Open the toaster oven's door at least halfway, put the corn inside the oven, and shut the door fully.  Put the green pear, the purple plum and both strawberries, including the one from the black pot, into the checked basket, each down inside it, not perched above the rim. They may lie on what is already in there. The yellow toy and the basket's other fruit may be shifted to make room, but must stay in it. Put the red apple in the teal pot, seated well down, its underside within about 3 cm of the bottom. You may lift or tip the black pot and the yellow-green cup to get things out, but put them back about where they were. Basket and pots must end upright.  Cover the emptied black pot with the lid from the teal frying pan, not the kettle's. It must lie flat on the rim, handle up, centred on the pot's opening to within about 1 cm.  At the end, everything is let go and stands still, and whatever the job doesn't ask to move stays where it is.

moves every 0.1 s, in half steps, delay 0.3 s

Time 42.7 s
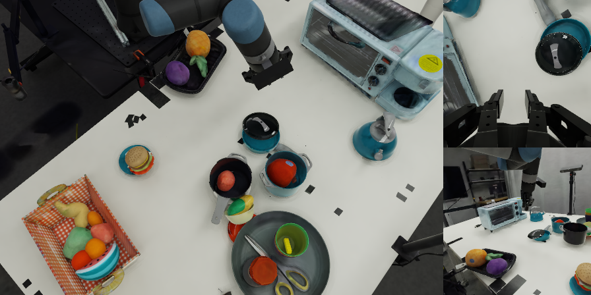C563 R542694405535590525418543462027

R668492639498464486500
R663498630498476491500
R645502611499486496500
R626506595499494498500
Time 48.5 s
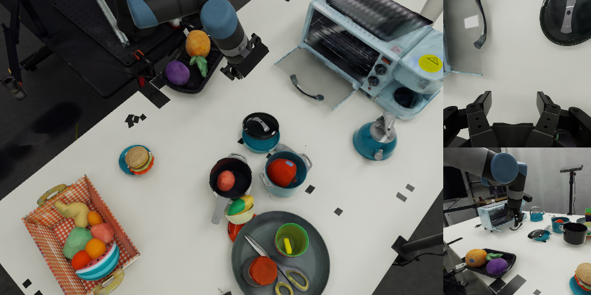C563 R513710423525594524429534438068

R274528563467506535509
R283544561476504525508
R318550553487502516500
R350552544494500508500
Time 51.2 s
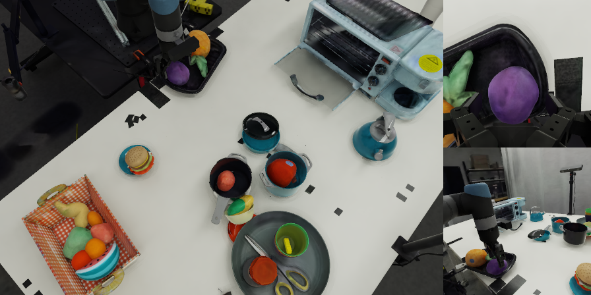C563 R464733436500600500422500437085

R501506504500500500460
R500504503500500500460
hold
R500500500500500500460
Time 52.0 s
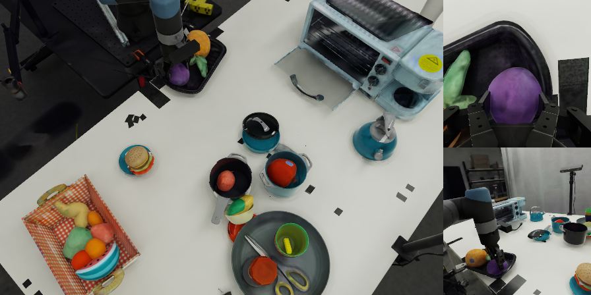C563 R465736437500600500422500437059

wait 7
R500468500
R500436500
R494392487
R487358472
R464360431
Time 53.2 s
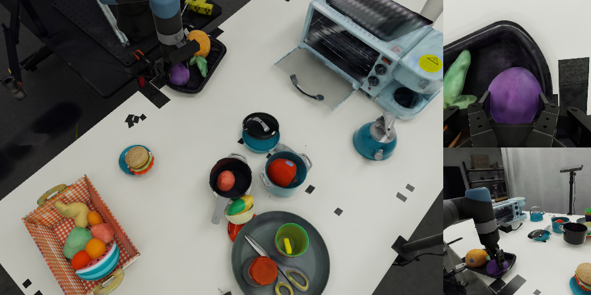C563 R464734437500600500422501437059

R443370394
R421402355
R404430325
R394452307
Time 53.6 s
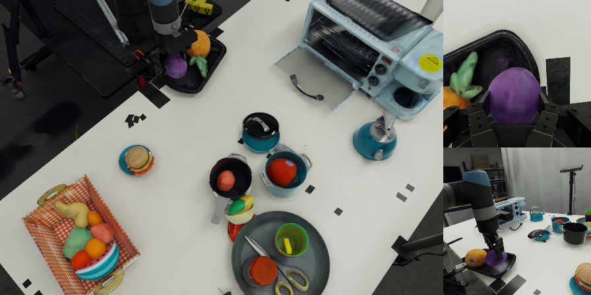C563 R462719432500600501422501437059

R387466295
R384472289
R383476288
R382478286
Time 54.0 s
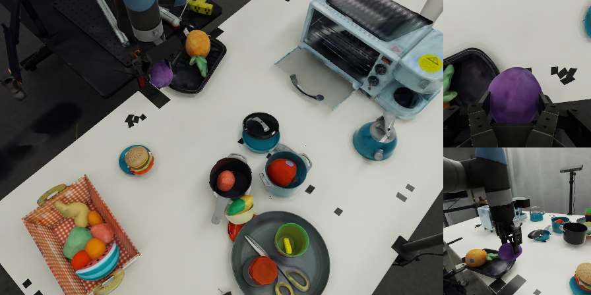C563 R453712415500600500422501437059

R382480286
R382480286
R383480288
R383480288
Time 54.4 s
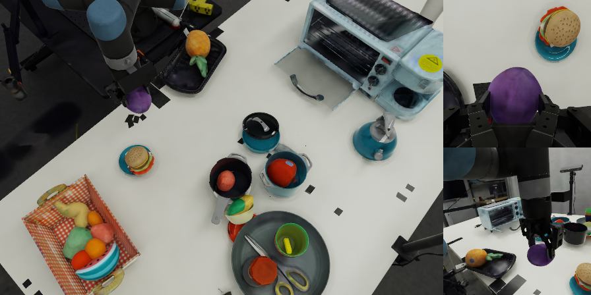C563 R438708387500600500422501437059

R383480288
R382480289
R382480289
R382480289
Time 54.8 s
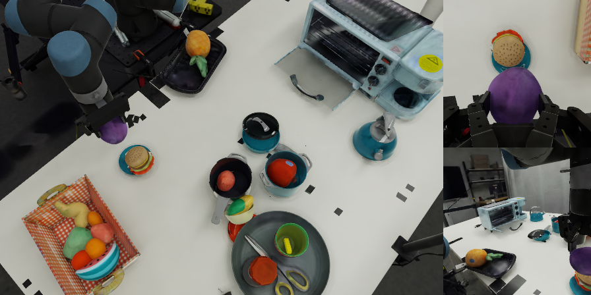C563 R424706361500600500422501437059

R382480289
R390492302
R399504319
R424540368
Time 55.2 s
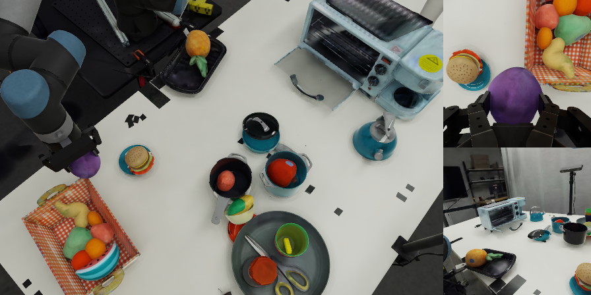C563 R412704339500600500422501437059

R448572413
R469588450
R484594472
R493586480
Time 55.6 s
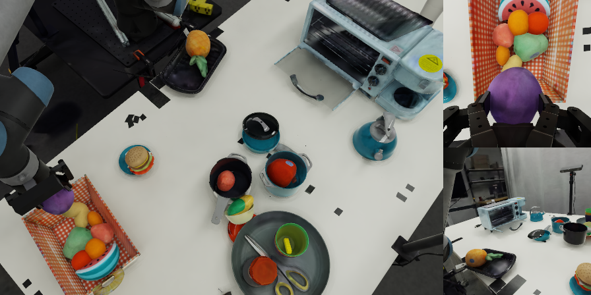C563 R400706316500600500422501437059

R497578481
R500570482
R502566480
R503550485
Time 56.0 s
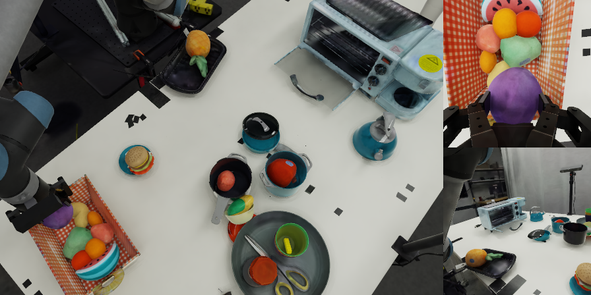C563 R399716313500600500422500437059

R502536490
R503522495
R502512496
R502506499
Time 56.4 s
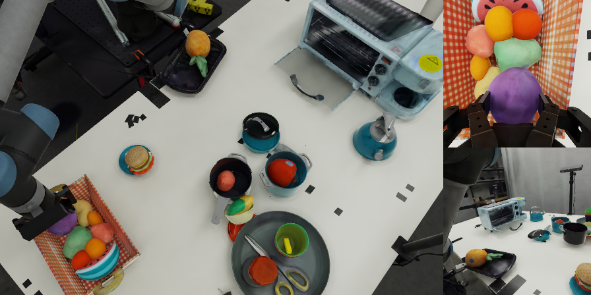C563 R399723311500600500422500437059

R502504499
hold
hold
hold
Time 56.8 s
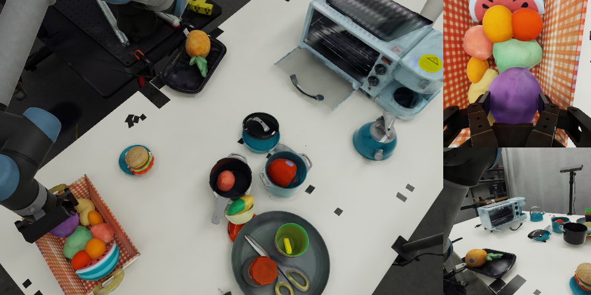C563 R399724310500600500422500437059

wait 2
R500498500501500502523
R500498500501500502523
R500498500501500502523
R497498500500500500523
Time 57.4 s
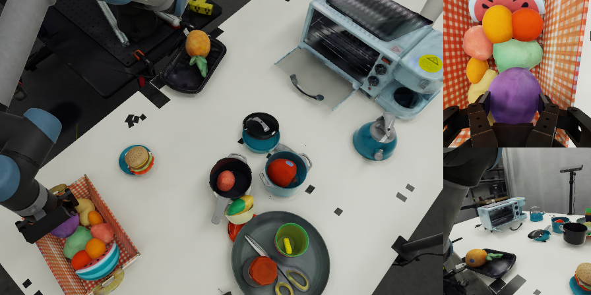C563 R399725310500600500422500437059

R497500500500500500520
R497500500500500500505
hold
hold
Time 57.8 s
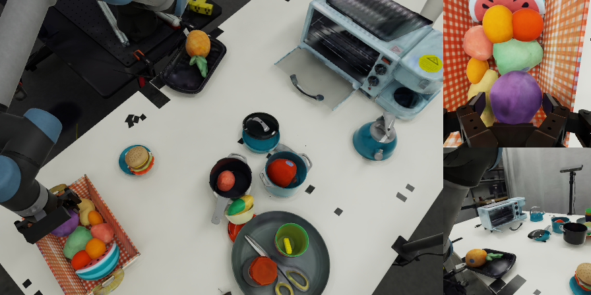C563 R399725310500600501422500437082

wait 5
R500470500
R500440500
R515400506
R529366510
R560378523513524500493
R591400534526548500493
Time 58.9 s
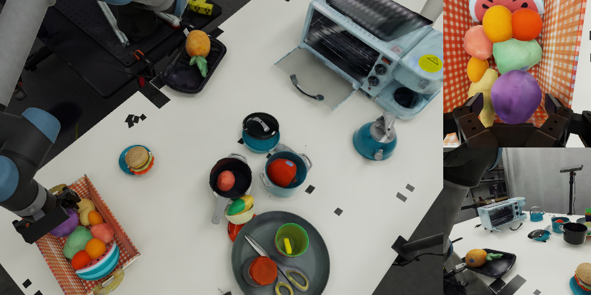C563 R399722310500600501422501437082

R633430551541572500486
R667454564553590498486
R692472574560600497484
R707482580564606496485
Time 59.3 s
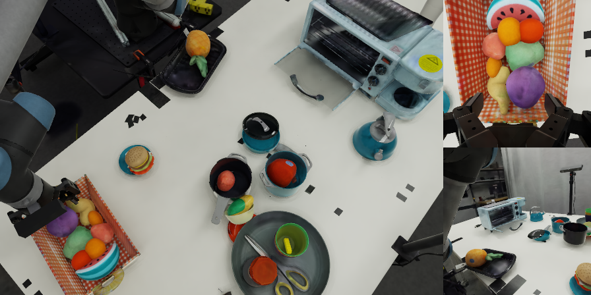C563 R406709313501600508416505447076

R717488582566608498484
R721490584567608496485
R722490583568608498484
R724490582568608498486
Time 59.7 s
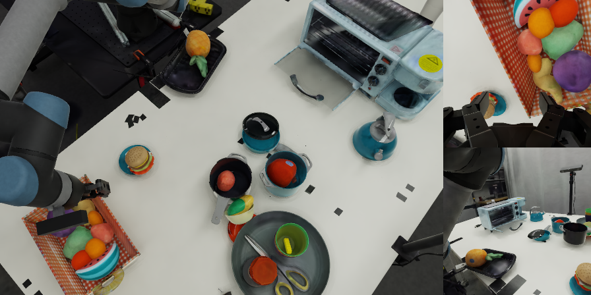C563 R429706321511595530402515488061

R713492578567608496484
R701492572566606498485
R680502566557590497489
R664506559547574497490
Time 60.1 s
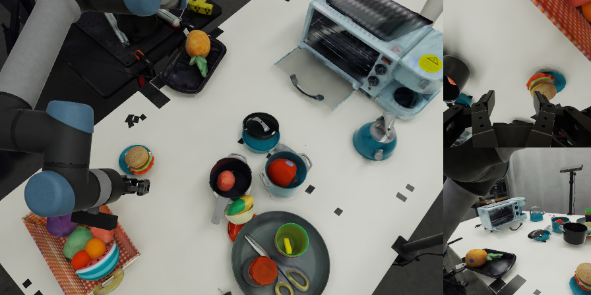C563 R451705330527585544406514531049

R654520557532548497500
R650532555519530497500
R632538549510516499500
R615540545503508500500
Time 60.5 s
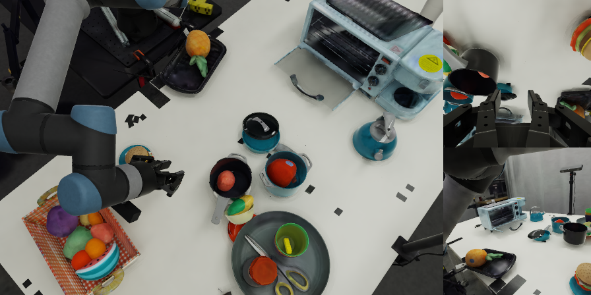C563 R473706338547573549425503566037

R581528532
R553516521
R531506513
R518498509
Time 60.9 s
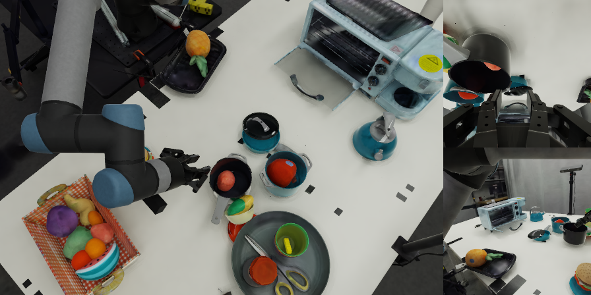C563 R490712344552570549432499573035

R511494507
R508492504
R505492503
R504494502
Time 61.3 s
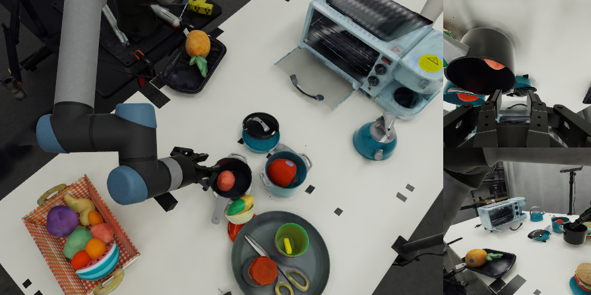C563 R494713345552570549432499574035

R501496502
hold
hold
hold
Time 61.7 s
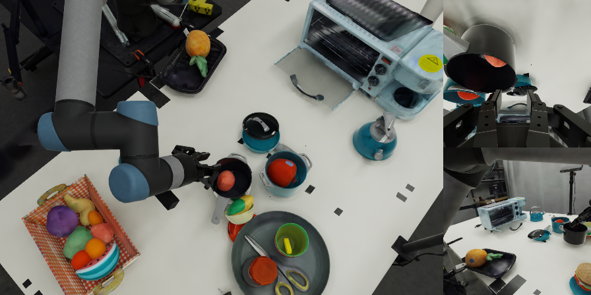C563 R494712346552571548432500574035

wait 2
R505526506
R513550513
R517564517
R521572519
R521572519
R521570519
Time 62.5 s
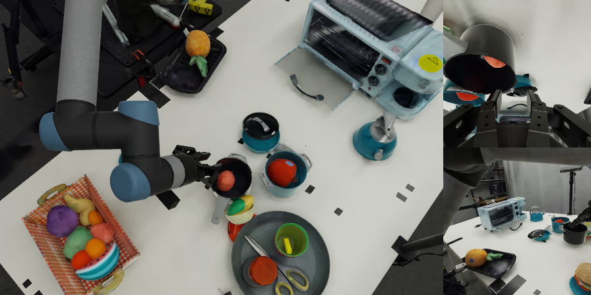C563 R495715347552571548432500574035

R516554516
R512540511
R508528506502500499465
R504518505502500499465
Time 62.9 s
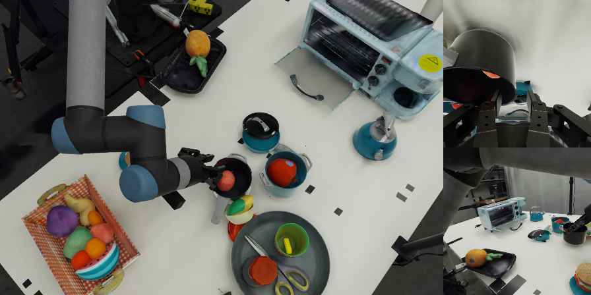C563 R497723349552571548432500574035

R503514503502500499465
R503512503
R501510502503500500477
R501508502503500500491
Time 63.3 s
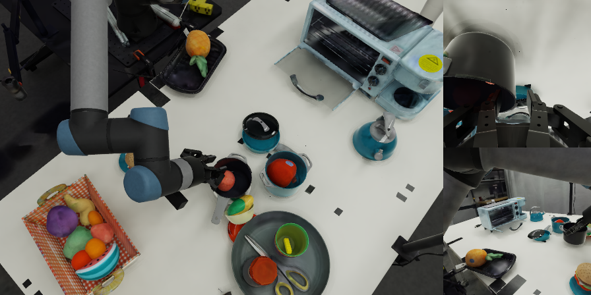C563 R498725349552571548432500574023

R500506500501498502493
R500506500501498502493
R500504500500498500493
R500504500
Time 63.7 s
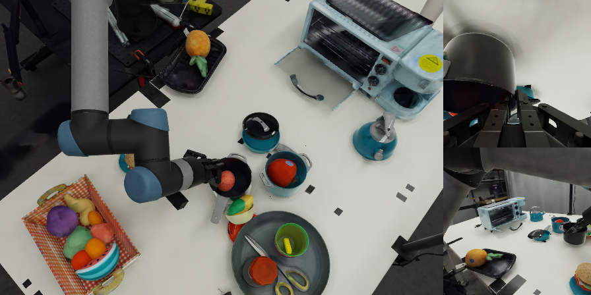C563 R498725350553570548433500574008

R498504501
R498504501
R498504501
R498504501
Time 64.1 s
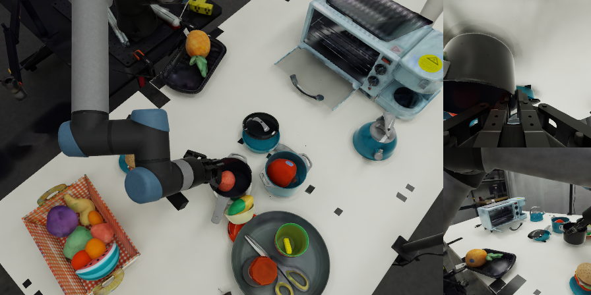C563 R499725350552570548432500573008

R498504501
R500504500
R500504500
R498504501
R498504501
R498504501
R500504500
R497478505
R495454512
R483430511
R472410507500502503493
R441400482492514515493
R413396458483526527493
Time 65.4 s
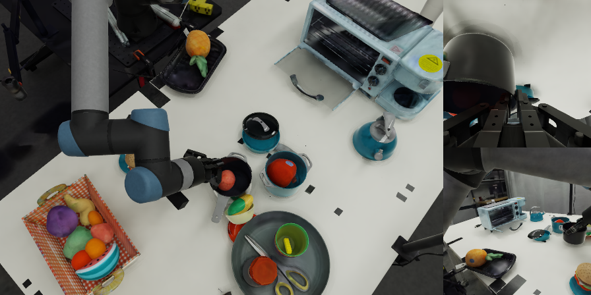C563 R498724351552570549432500573008

R380394434475536539493
R357390416470544546493
R340392404467548551493
R330392399467552554493
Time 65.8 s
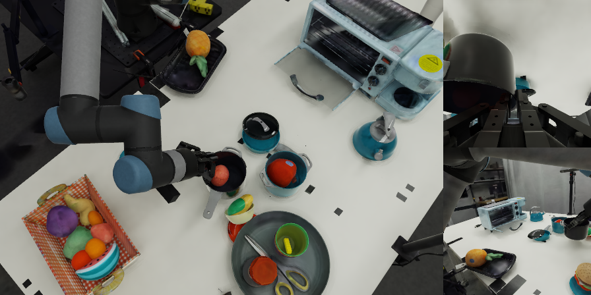C563 R491713348550575543437498577008

R322404396466552559493
R318414394467552564493
R318432397471550571493
R320446400474550579493
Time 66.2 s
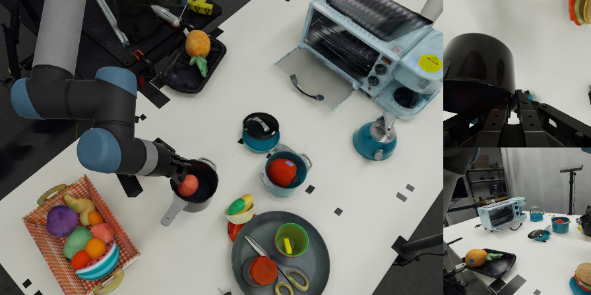C563 R476704339541587527451496587008

R323462403479548585493
R324478404482548588493
R325490406485548591493
R328498409485546591493
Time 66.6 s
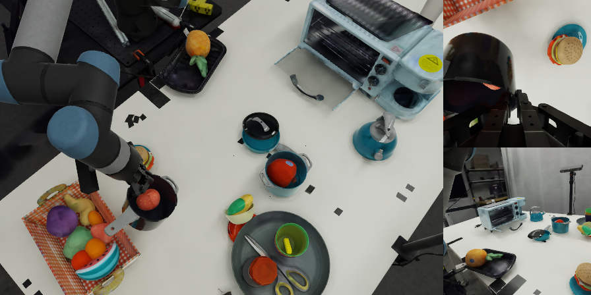C563 R452696325514599509474495596008

R344506416484542594493
R361512426487538594493
R396526446490526597493
R427536462495518600493
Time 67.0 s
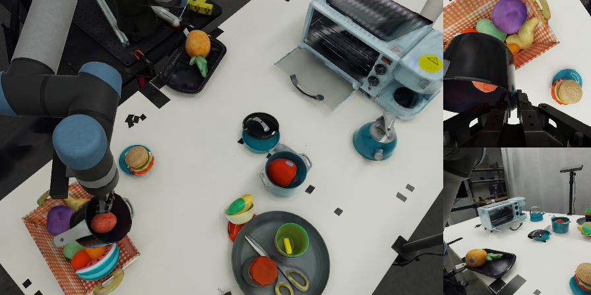C563 R434697316483598504492494600008

R454544476499508602493
R473548486502504602493
R485548492505500603493
R492548494505498603493
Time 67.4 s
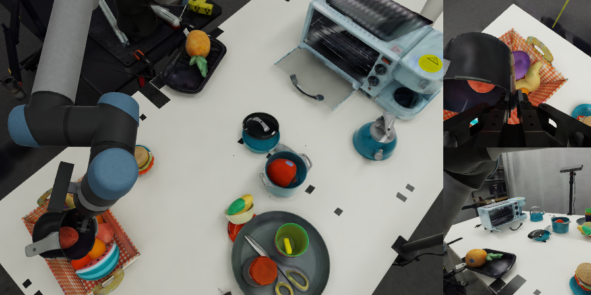C563 R419702308442581506507498600008

R498540494505498590493
R499532493503498578493
R501520492501496554493
R502510493500496534493
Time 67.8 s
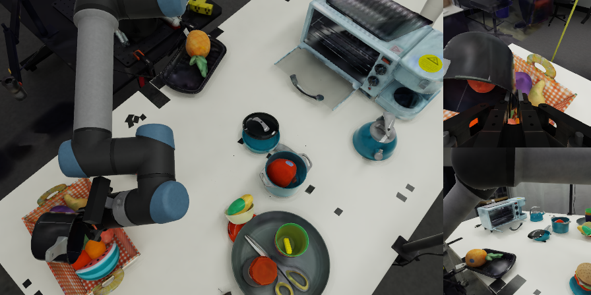C563 R417708308414550509509498600008

R501502494500498518493
R501496494499498508493
R499494496
R499494496
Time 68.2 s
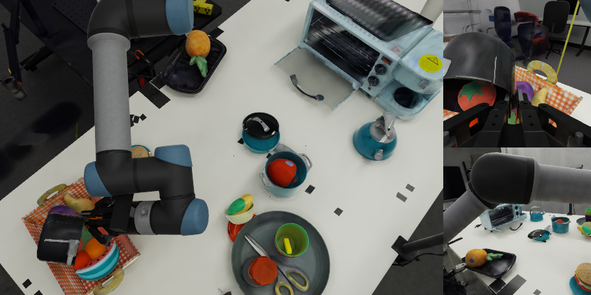C563 R417712308405530508508499600008

R500494497
R500494497
hold
hold
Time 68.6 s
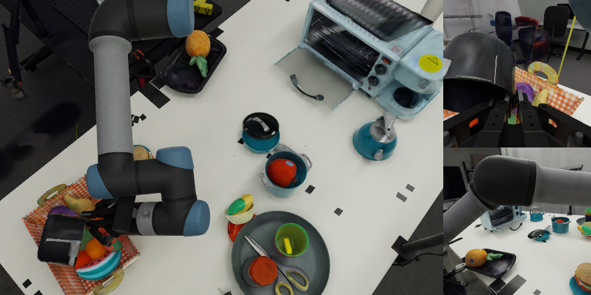C563 R417711307404528508508499600008

hold
hold
hold
hold
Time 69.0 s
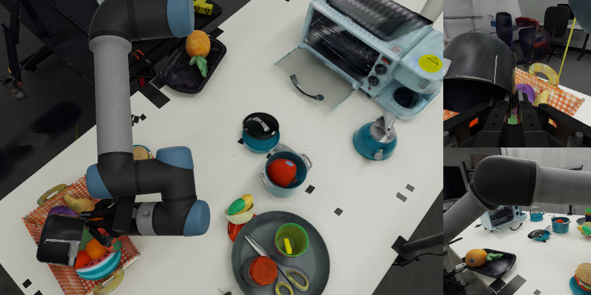C563 R417711307404528508508500600008

R501482502499500480493
R503462503496500461493
R508438506495500431493
R513418510493500410493
R521410513490500394493
R530404517489498384493
R547412526494494383493
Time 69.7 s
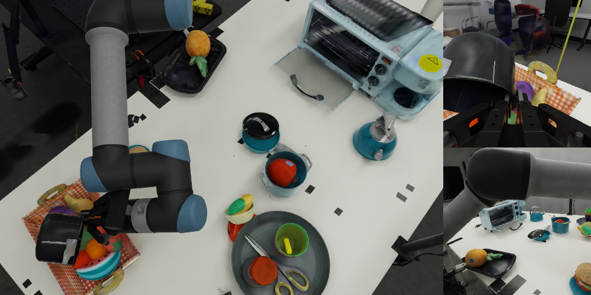C563 R417707308411545508509499600008

R562420534498488385493
R593442555509474389493
R617460572518458394493
R639478590525446396493
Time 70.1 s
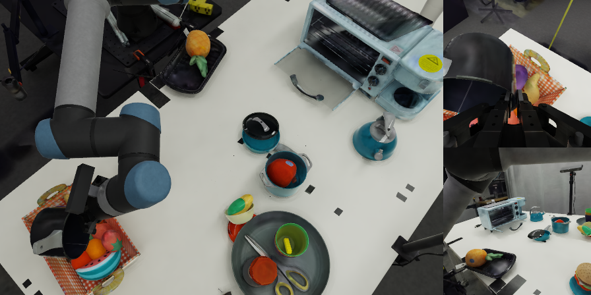C563 R422698310442581507508497600008

R655490602529438398493
R665496610532434398493
R668498615532432398493
R666500615532432398493
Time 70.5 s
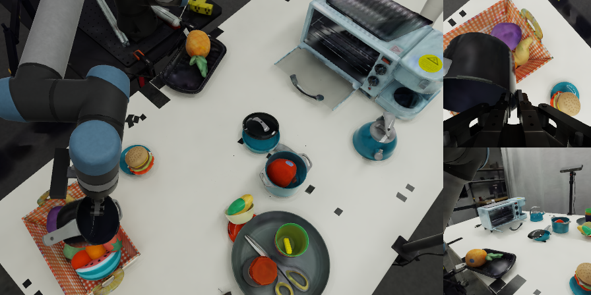C563 R434694317477597507491490599008

R661502613532432398493
R644512601531438406493
R627524590528444415493
R605556574525462433493
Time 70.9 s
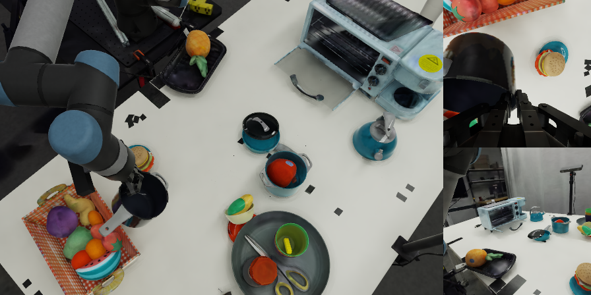C563 R454695331515597521458487590008

R591584560520476449493
R572614546519488463493
R559634537519494473493
R544630528517498480493
